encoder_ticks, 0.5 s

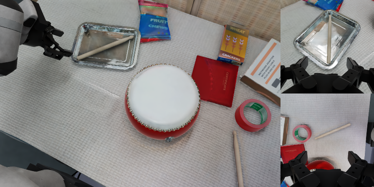R joints 0 -41 -1 -153 0 113 45, 337 -258 312, 2 1 -100, -100 3 -2, 85. L joints 3 5 26 -147 -74 141 88, 445 406 112, 48 -39 -79, -64 -77 0, 85. Camera 106 -24 783, 37 16 -91, 41 -91 0
2046,1586,2037,313,2045,3337,2563,85,2087,2106,2340,380,1202,3654,3047,85

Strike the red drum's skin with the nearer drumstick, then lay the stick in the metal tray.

2046,1586,2037,313,2045,3337,2563,85,2083,2107,2345,379,1202,3656,3047,85
